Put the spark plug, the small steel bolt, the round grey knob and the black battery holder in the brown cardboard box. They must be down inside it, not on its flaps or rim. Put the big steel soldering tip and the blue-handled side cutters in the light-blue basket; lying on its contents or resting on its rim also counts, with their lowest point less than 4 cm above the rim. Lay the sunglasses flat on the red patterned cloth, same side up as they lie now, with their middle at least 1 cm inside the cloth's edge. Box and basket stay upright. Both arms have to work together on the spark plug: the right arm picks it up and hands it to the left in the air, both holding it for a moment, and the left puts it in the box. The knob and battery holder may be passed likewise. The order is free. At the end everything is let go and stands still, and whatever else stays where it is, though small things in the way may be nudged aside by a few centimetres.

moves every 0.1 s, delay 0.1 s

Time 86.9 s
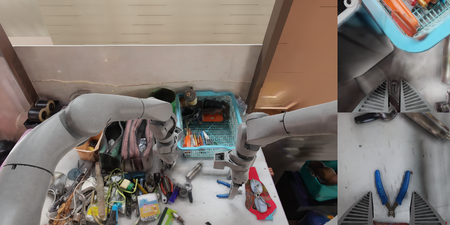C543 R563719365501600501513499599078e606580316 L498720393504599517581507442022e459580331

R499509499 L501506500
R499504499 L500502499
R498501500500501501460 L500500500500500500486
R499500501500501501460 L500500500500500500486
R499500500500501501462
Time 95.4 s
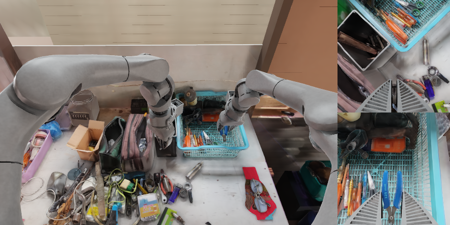C543 R566699430499595533600500504039e591595328 L494679391503598518572510432008e449553324

R504514499 L492492504
R501514502 L489494505501502500500e498491495
R500515501 L486493505501503500500e496490494
R501515501 L488491506502503500500
R502514501 L489493505501502500500
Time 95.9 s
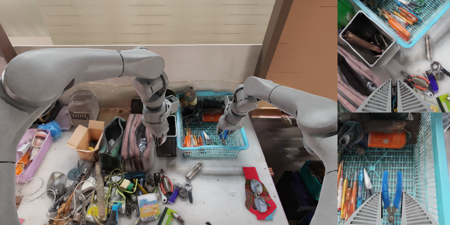C543 R566706431499595532600500504039e589599329 L488675392503598518569511429008e447550322

R502513500 L488497505
R502511499 L487499504500502501500
R503511499 L486499504e497495497
R503511499 L486499503500502500500e497493496
R503510499 L488498506
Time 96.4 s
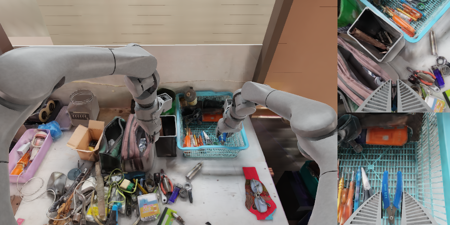C543 R566711431499595532600500504039e588602329 L481675393502598518567512426008e443549321

R503506499 L488498506501502500500
R503503499 L486500506501503500500
R503502499 L486500505
R503502499 L486500504500502500500e496496497
R501501499 L487500505e498496497
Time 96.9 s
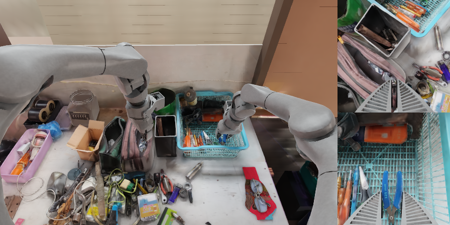C543 R566712431499595532600500504039e587603329 L474675395503598518564512424008e440547320

R500500500500500500516 L489498506501502500500
R500500500500500500516 L488499505501502500500
R500500500500500500513 L486500504501502500500
L486500505501502500500
L487500505
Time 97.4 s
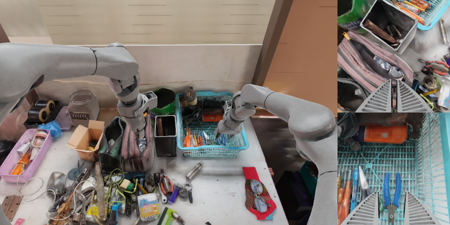C543 R566712431499595532600500504052e587603329 L468674397503598520561514422008e437546319

L487500504500502500500
L486500504500503501500
L487500505
L487500505501502500500
L487500505
